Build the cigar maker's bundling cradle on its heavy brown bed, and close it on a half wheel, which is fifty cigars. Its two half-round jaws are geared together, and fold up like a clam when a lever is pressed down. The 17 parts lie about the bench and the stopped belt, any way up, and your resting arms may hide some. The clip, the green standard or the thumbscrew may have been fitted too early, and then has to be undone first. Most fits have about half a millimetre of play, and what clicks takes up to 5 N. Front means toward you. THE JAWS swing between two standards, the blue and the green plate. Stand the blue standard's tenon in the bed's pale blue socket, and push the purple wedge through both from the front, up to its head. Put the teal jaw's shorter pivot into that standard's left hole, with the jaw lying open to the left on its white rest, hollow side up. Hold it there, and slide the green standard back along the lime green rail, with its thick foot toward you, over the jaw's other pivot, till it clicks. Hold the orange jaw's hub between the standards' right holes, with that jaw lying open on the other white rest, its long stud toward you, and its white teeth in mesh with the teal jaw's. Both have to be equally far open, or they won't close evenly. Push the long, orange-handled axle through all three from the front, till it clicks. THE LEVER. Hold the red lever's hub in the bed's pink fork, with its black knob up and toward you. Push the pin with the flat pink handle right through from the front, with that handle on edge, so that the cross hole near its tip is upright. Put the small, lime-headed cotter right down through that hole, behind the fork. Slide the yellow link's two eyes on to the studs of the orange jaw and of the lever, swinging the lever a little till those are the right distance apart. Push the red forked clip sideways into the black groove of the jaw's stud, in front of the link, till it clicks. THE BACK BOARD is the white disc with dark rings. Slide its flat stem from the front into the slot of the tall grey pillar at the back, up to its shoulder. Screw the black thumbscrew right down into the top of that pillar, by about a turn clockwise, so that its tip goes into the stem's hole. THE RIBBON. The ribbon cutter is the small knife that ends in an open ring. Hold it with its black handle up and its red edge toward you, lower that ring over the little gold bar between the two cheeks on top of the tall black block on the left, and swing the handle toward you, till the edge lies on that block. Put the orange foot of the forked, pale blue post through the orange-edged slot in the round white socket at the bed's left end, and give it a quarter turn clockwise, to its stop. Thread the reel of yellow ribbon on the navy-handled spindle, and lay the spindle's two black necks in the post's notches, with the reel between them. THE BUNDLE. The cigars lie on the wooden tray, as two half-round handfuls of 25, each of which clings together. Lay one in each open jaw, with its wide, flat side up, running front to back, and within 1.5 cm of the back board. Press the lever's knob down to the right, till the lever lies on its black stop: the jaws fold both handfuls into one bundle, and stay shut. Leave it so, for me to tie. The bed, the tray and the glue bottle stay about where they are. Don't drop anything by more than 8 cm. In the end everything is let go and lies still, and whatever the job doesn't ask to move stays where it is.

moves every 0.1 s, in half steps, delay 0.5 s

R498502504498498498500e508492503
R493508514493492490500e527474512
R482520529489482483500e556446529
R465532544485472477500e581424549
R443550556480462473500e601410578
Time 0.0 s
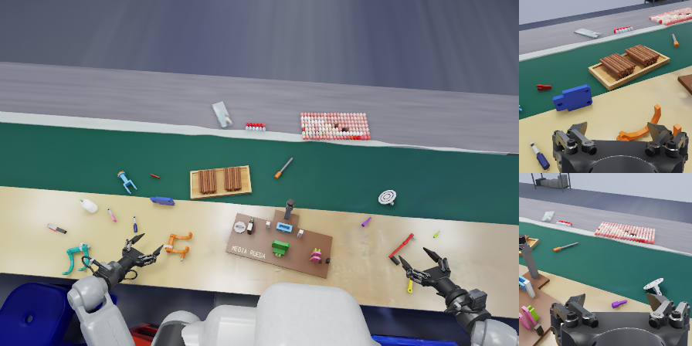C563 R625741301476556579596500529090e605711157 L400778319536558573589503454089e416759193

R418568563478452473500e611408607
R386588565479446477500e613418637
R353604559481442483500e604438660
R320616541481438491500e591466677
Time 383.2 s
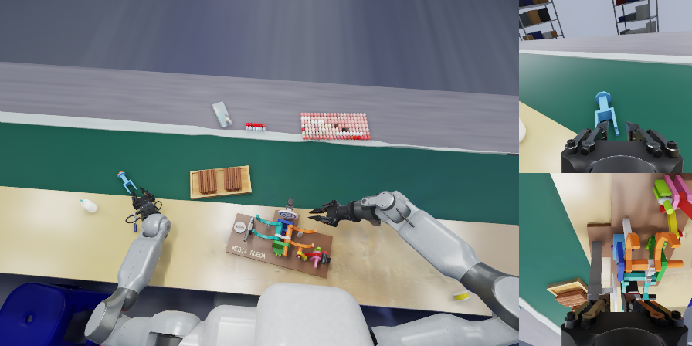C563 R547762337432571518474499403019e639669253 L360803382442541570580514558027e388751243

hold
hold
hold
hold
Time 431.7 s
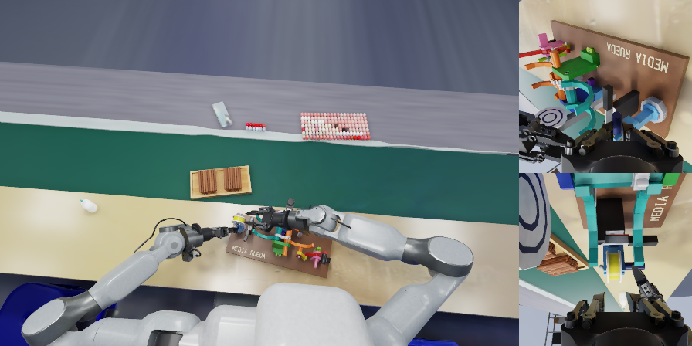C563 R486769336417551522473498404034e627699283 L479783330573560532433572517013e367712242

hold
hold
hold
hold
hold
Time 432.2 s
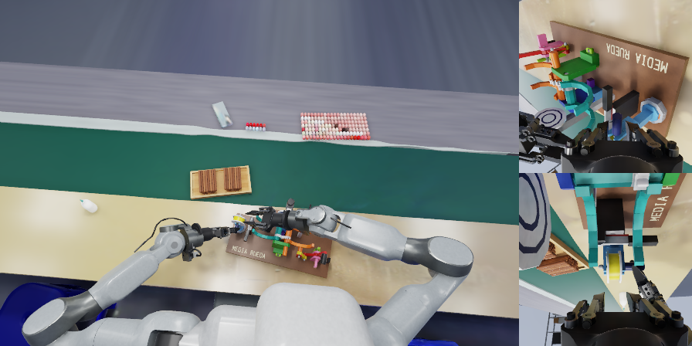C563 R486769336417551522473498404034e628699282 L479783330573561532433572517027e367712242

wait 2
R518474505e513488485
R563408514500502498500e541458445
R609322513e568432394
R626266496506504502500e575432357
R614274471508504505500e563454354
R574336465506502508500e540480393
R533422482504502504500e517496449
R506476496
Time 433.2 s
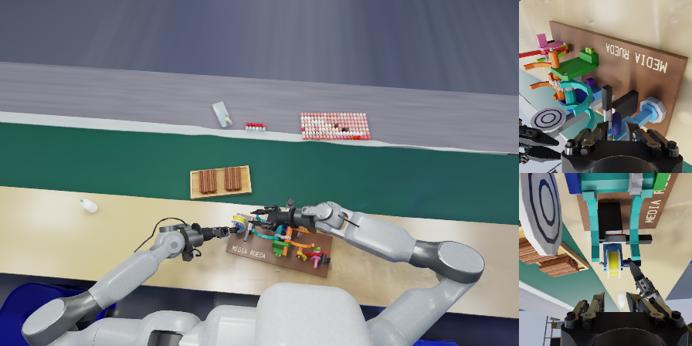C563 R494759336418554520474496403034e632695276 L478783330573561532433572517027e367712242

R496494496
R498496498
R498496498
R496496498
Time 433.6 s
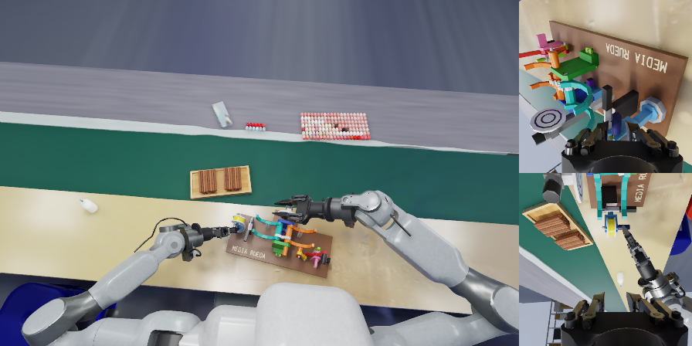C563 R512725331417552522473498404034e642687254 L478783330573561532433572517027e367712242

R496496498
hold
R504504496496502502500e502506494
R517522491485508509500e509518475
R541548481469516516500e515532447
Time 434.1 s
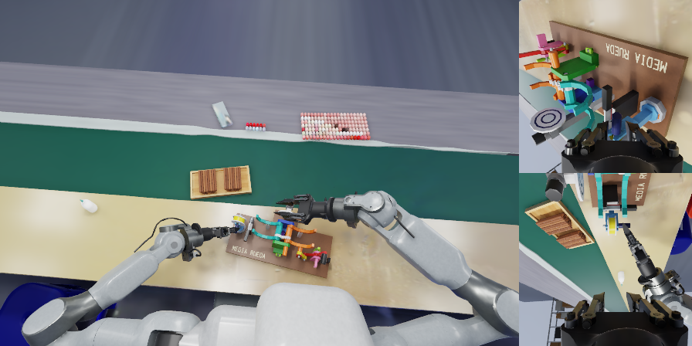C563 R513723330417551522473498404034e643687253 L478783330573561532433572517027e367712242

R563572474453526523500e517540419
R582588461442534528500e515540393
R597600450434540530500e510526369
R610606439430546530500e501504356
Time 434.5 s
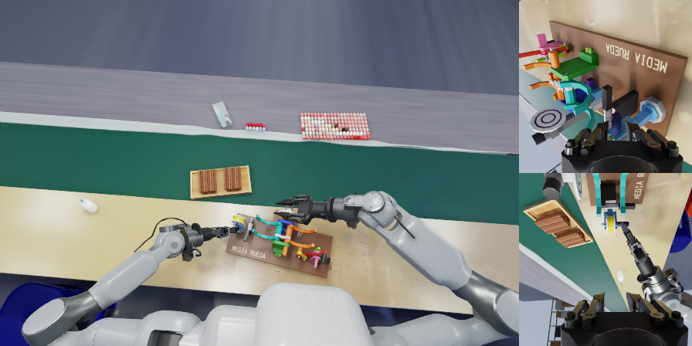C563 R513723330416550522472496404034e643688251 L478783330573561532433572517027e367712242

R620608430428552529500e489476350
R625604420427556525500e477446355
R627594412433554518500e466420370
R623580410441552512500e459404392
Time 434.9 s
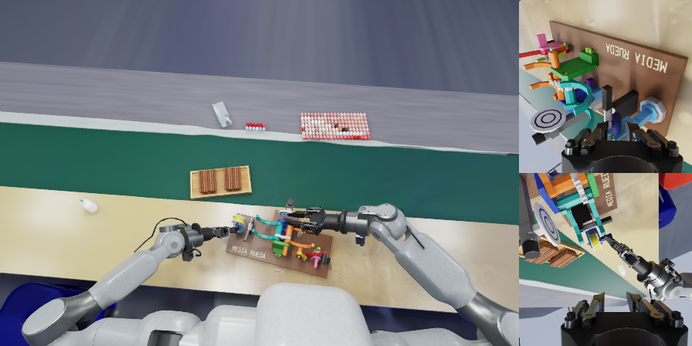C563 R524736323412543522460460418034e645693235 L478783330573561532433572517027e367712242

R613566417448548507500e455398419
R598550426456540503500e457404445
R574534439468530500500e464422466
R546520461480518499500e475450482
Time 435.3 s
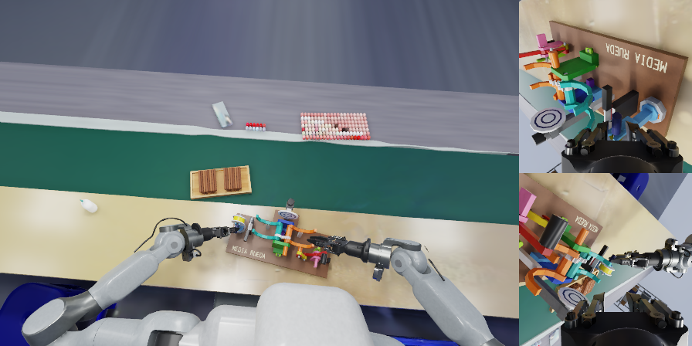C563 R546754310414538533451421463034e643688209 L478783330573561532433572517027e367712242

R519510481492508498500e490478493
R506504494
hold
hold
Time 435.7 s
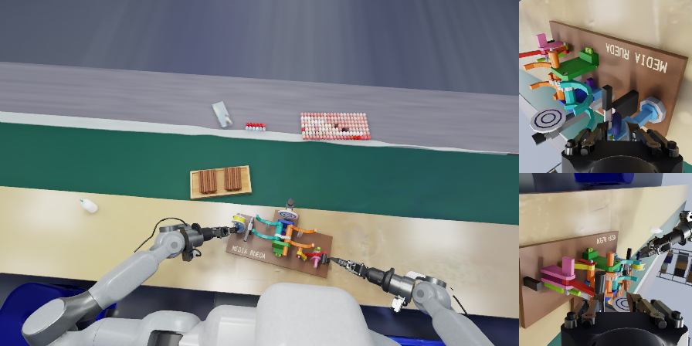C563 R565764295423546544451413506034e636672194 L478783330573561532433572517027e367712242

hold
hold
L494492504500496502500e498492500
L481470511498488506500e494470498
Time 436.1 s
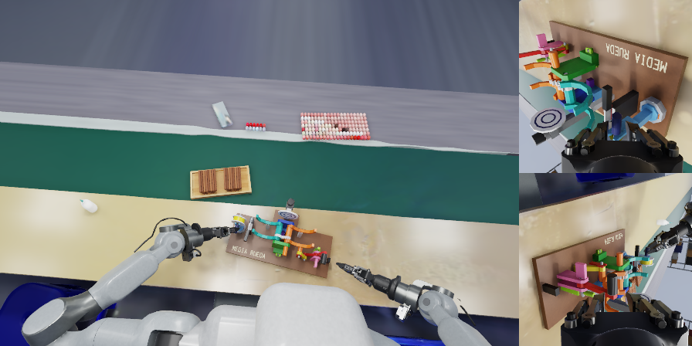C563 R569766292426549546452414514034e633666192 L478783330573561532433572517027e367712242

L473448512495482510500e490440501
L476436501493482514500e489422509
L489442483491486519500e493418516
L502456468489490517500e497428522
L502472470491494513500e499452514
L507486484e501472510
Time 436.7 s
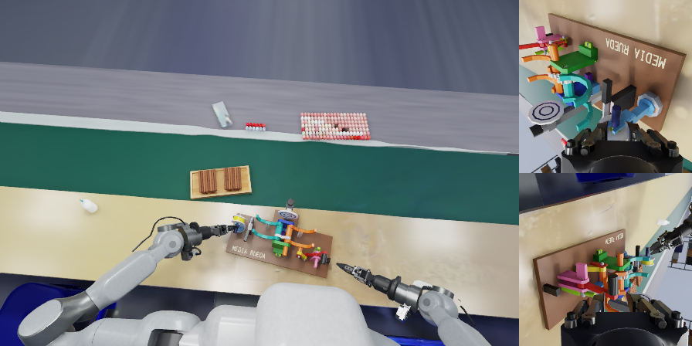C563 R569766292426549546452414514034e633666192 L476781331570562535431571513027e367710241

L504498496e500476508
Le500474508
Le500474508
Le500474508
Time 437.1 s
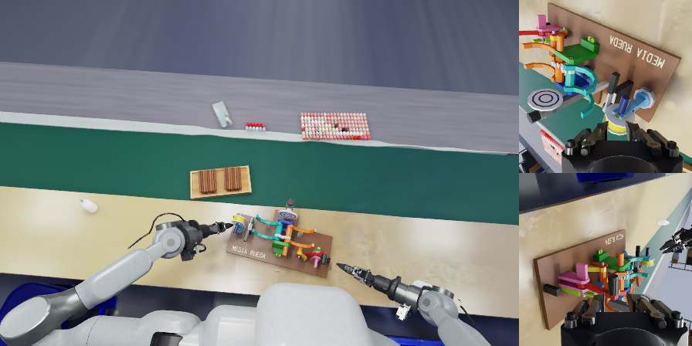C563 R569766292426549546451414514034e633666192 L473770329557573537422562498027e365696244

Le500474506
Le500474506
Le500474506
Le500474506
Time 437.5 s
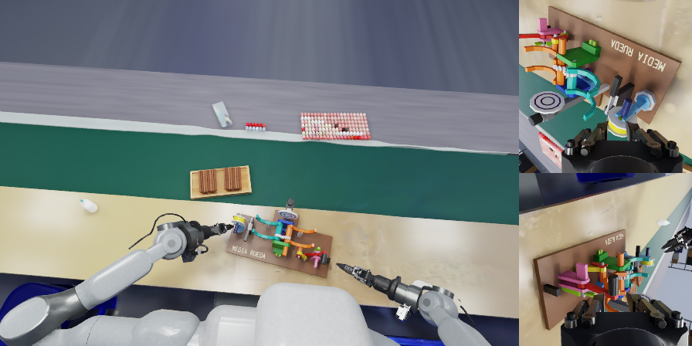C563 R569766292426549546451414514034e633666192 L473768327556574537421561498027e365695244

Le500476506
Le500476506
Le500476506
Le500476506
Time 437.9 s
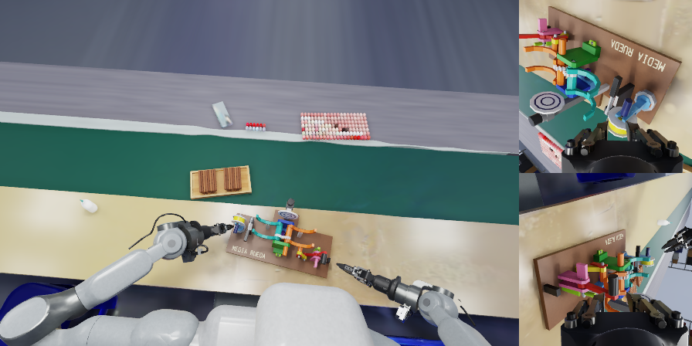C563 R569766292426549546451414514034e633666192 L473769327556574536421561498027e365695244

Le500476506
Le500476506
Le500476506
Le500476506
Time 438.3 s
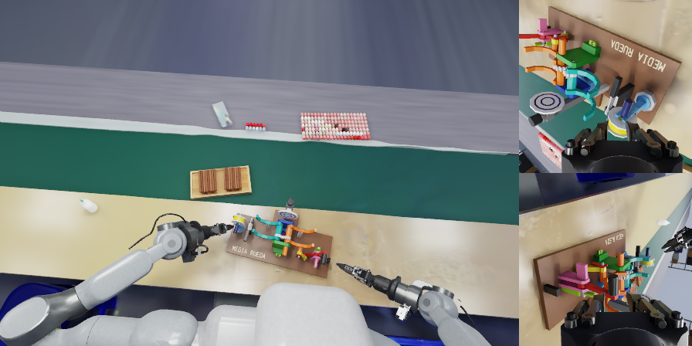C563 R569766292426549546451414514034e633666192 L473769327556574536421561498027e365695244

Le500476506
Le500476506
Le500476506
L495506516498500502500e501506516
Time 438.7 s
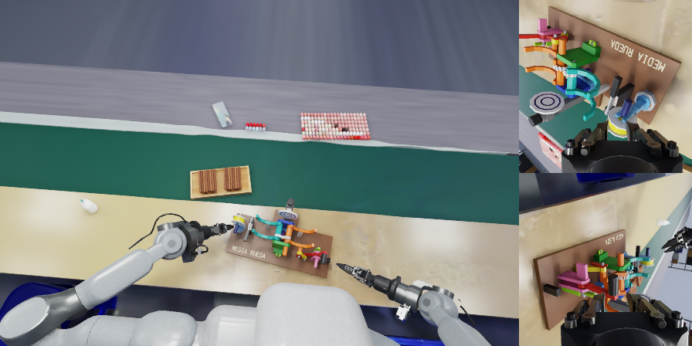C563 R569766292426549546451414514034e633666192 L473769327556574536421561498027e365695244

L483518557495498510500e507522556
L474526606489494517500e520542603
L482524635485490517500e536558632
L498514636483490513500e550562635
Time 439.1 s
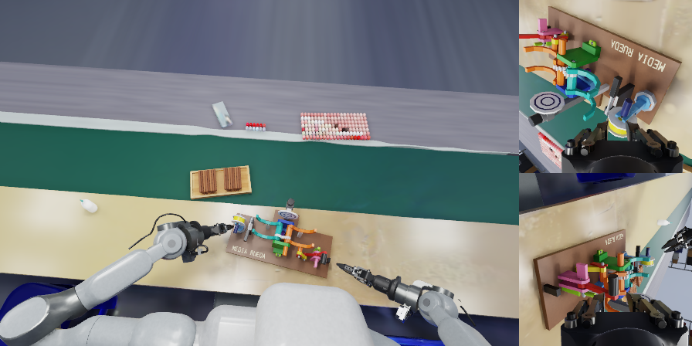C563 R569766292426549546451414514034e633666192 L473769327556574536421561498027e366696246

L513504611482494507500e555554615
L513500573488496505500e541532574
L500500536e518508533
L497498510
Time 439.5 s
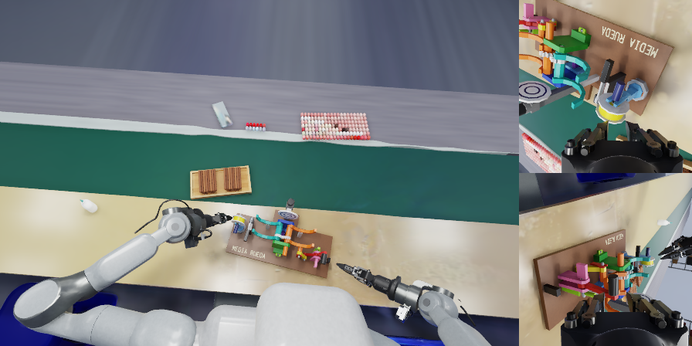C563 R569766292426549546451414514034e633666192 L471772340550581532417555492027e368701257

L496498502
L496498502
L496498502
L498498502
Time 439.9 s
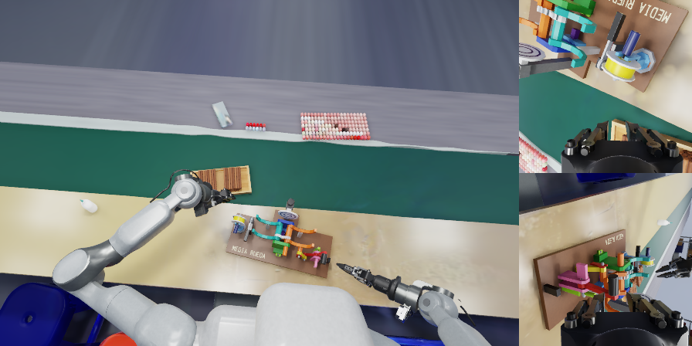C563 R569766292426549546451414514034e633666192 L474774358545585526415550483027e377712276

hold
hold
L501510510e507500512
L506536530497502508500e525502541
L512566557495504520500e551500579
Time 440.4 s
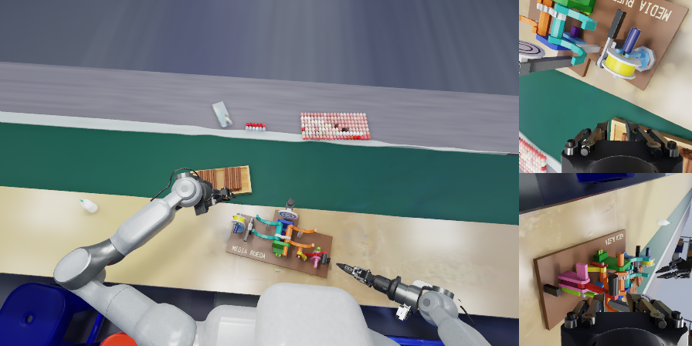C563 R569766292426549546451414514034e633666192 L473774358545586526415550483027e377712277

L511584581496506532500e577492607
L496586598499508542500e593476616
L479568612503506548500e603460612
L463540614509504550500e602450596
